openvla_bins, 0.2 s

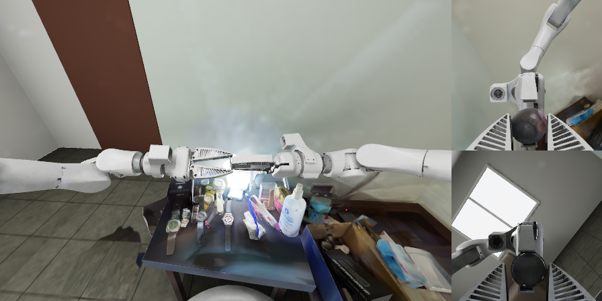R 32 39 494, -100 0 0, -1 38 93, 48. L 6 38 493, 100 0 0, 0 92 -38, 41. Base. Camera 618, 0 -84 -54

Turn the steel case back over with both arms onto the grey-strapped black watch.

128 128 128 128 128 128 115 128 128 128 128 128 128 73 128 128 128
